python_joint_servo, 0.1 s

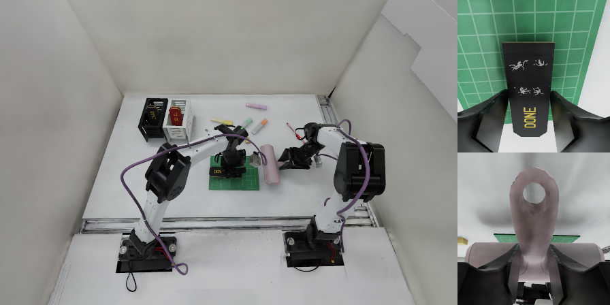R joints -5 104 66 -55 -20 84, 306 -236 53, -1 34 -94, -100 -2 0, 29. L joints -46 127 101 -58 15 48, 295 -5 34, -9 -24 -97, -99 6 8, 49. Camera -110 19 852, 52 -3 -85, -4 -100 0
right.servo_j([-0.088, 1.814, 1.148, -0.952, -0.348, 1.471])
right.gripper.move(0.029)
left.servo_j([-0.803, 2.216, 1.769, -1.019, 0.255, 0.840])
left.gripper.move(0.049)

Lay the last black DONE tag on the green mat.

right.gripper.move(0.000)
left.servo_j([-0.808, 2.236, 1.803, -0.952, 0.242, 0.810])
left.gripper.move(0.038)
